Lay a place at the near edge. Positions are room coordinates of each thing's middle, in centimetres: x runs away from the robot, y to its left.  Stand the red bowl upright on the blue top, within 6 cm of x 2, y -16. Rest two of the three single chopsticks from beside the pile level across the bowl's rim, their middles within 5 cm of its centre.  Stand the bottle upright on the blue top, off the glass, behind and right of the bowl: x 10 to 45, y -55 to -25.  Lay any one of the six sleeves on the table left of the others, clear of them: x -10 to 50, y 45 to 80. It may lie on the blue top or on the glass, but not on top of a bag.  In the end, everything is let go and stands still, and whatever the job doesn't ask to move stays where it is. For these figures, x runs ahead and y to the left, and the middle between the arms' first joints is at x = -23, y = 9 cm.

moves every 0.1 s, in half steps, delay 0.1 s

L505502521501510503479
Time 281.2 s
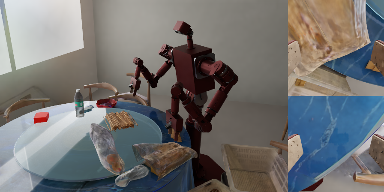C520 R472690782478597492466500594074e520675818 L542688588498600502467497594074e590670587

R496496501 L509504539503520503480
R496496501 L515508565506534506493
L519510583507542509500e530512505
L521512593509546510500e533512502
L525514596509548510500
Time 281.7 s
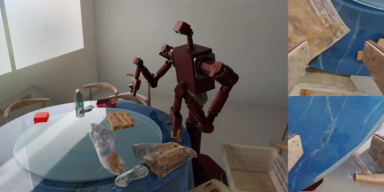C520 R472690782478597492466500594074e520675818 L545689604493599509494491599055e594673593

L524514598509550512500
L524514598509550512500
L523512600509548510500
L528514610512546509500
L525512607512546509500
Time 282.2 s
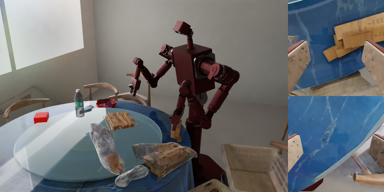C520 R472690782478597492466500594074e520675818 L551693633488597523547486587055e600680625

L524512604510544508500e545490599
L522514602509548510500
L524514603509548510500
L525514601509550512500
L525514601509550512500
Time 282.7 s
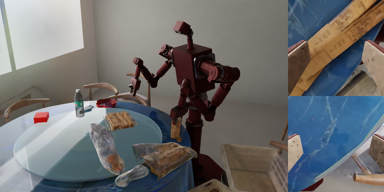C520 R472690782478597492466500594074e520675818 L557696660491593536580486558055e611679645

L526514599509550510500e525510460
L526514599509550510500e511514447
L527518595507552511500
L525518596509550512500
L523528589509548510500e488504468
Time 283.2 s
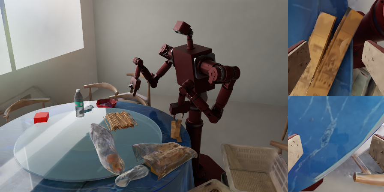C520 R472690782478597492466500594074e520675818 L563700687499589546599493514055e617680640

L520540580507546509500e479506458
L513544552504536508500
L509540533502526505500
L506532517501518503500
L505524510501514503500e483502466
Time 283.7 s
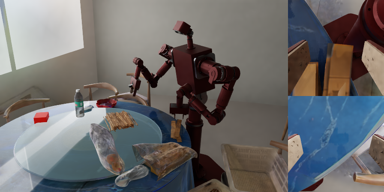C520 R472690782478597492466500594074e520675818 L566709701508586550599500484055e615681635

L503514503499508502500e483502470
L499506496
L499502496
L501502496
L501502496
L501502496
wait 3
L501502498
L501504496
L503504499
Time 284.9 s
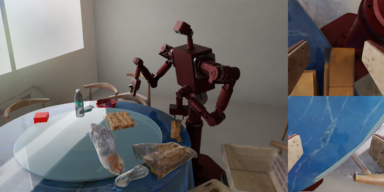C520 R472690782478597492466500594074e520675818 L566711702509586550598501480055e613681631

L503504499
L501504496500502500500e489500479
L501504496e487500476
L501504496
L501504498
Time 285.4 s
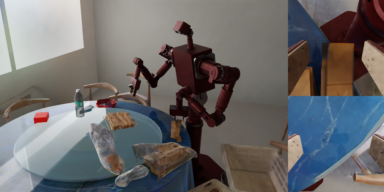C520 R472690782478597492466500594074e520675818 L567712701510587549598501480055e612681628

L501504498
L501504498
L501504498
L503504499e493500485
L503504499e491500484
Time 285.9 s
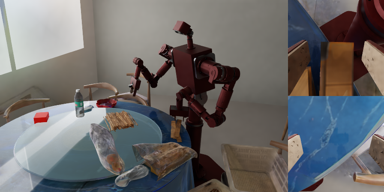C520 R472690782478597492466500594074e520675818 L567713701510586549598500480055e612681627

L499506497500502500500
L501506498
hold
L500502500
L500504500
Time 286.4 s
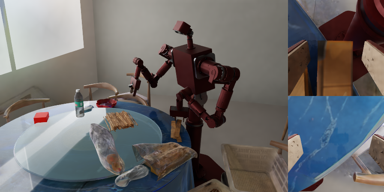C520 R472690782478597492466500594074e520675818 L567714700510586549598501479055e611681625

L500506500
L500506500
L500504500
L500500500
hold
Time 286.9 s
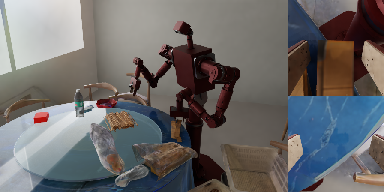C520 R472690782478597492466500594074e520675818 L567715700510586550598501479054e611681625

L501500498
L501498498
hold
L500498500500500500494
L500496500500500500494
L501498498500500500489
L501500498500500500489
L500500500500500500489
L500498500500500500489
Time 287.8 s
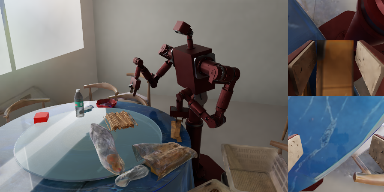C520 R472690782478597492466500594074e520675818 L567715700510586550598501479035e612681625

L500498500500500500489
L500500500500500500489
L500500500500500500489
L500500500500500500494
L492482493500504500494
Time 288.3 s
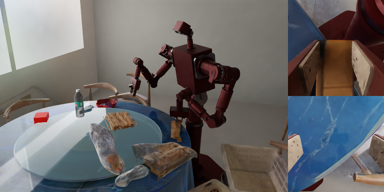C520 R472690782478597492466500594074e520675818 L567715700510586549598501479030e609681624

L485464484500508500494
L467448467500512500504
L453442453500516500500
L439456439499518502500
L432474430499518502500e418474445
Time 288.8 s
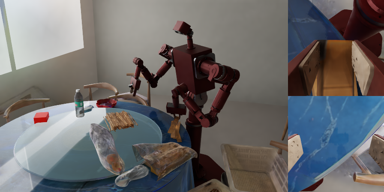C520 R472690782478597492466500594074e520675818 L559703691516586548594501467030e597678621

L427488425500516500500e424470434
L427496420500518500500
L429498419500518500500
L432498418500516500500
L435498415499512502500
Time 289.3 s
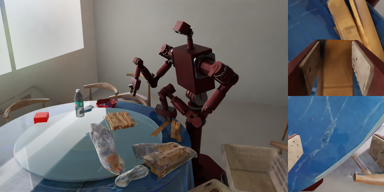C520 R472690782478597492466500594074e520675818 L540702670524586545587501451030e580670607

L436498413499510502500
L440498412500508500500
L443498411500506500500
L446498408500506500500
L449500407498508499500
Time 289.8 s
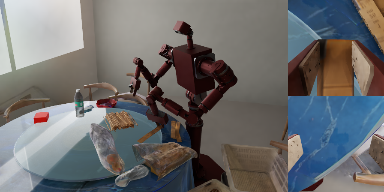C520 R472690782478597492466500594074e520675818 L525702647527586542583501444030e570661596

L458502404498506499500
L466502400500504500500
L478504396500504500500
L487506395
L495508409500502500500
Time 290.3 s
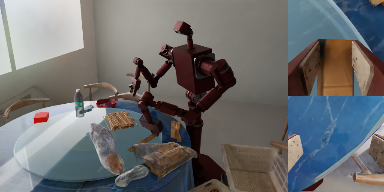C520 R472690782478597492466500594074e520675818 L518704620530587540580501440030e566652586

L498506423
L498508446
L498512463
L500512477
L499510485
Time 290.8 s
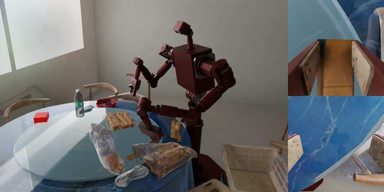C520 R472690782478597492466500594074e520675818 L518706607530586541579501439030e566649581

L500506494
hold
hold
hold
L498498499500502500514
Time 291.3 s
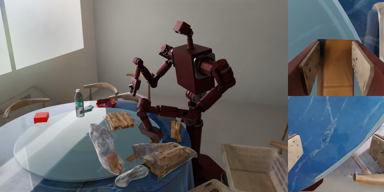C520 R472690782478597492466500594074e520675818 L517707606530586541579501439030e566649580

L498496499500502500514
L500498500500502500506
hold
L503484499
L502470501
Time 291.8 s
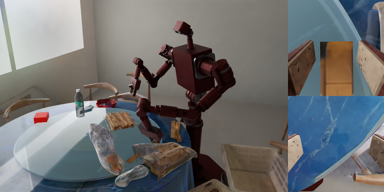C520 R472690782478597492466500594074e520675818 L518706606531586540579500438043e566648580

L506452502
L511438504
L519432507
L523434508
L521446506
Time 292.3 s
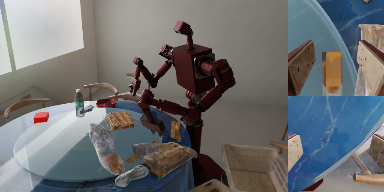C520 R472690782478597492466500594074e520675818 L521690608531586540579500438043e567647577

L516458504
L508480503
L502494501
hold
hold
